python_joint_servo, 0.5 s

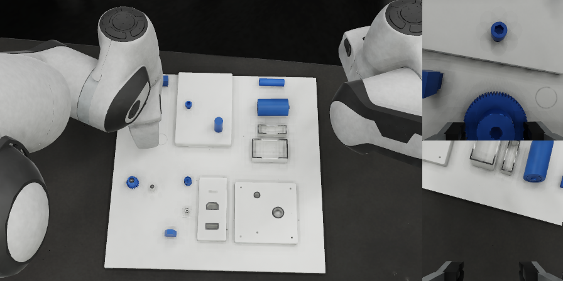R joints -35 37 35 -114 -33 141 -41, 600 -256 97, -1 0 -100, 96 28 0, 49. L joints 2 43 -13 -108 17 149 101, 612 134 35, 0 0 -100, -98 -21 0, 50. Camera 147 -15 1021, 38 2 -92, 5 -100 0
right.servo_j([-0.614, 0.648, 0.605, -1.993, -0.574, 2.461, -0.709])
right.gripper.move(0.049)
left.servo_j([0.033, 0.743, -0.222, -1.882, 0.295, 2.596, 1.766])
left.gripper.move(0.050)

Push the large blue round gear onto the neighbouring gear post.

right.gripper.move(0.050)
left.servo_j([0.045, 0.735, -0.238, -1.876, 0.301, 2.569, 1.780])
left.gripper.move(0.053)
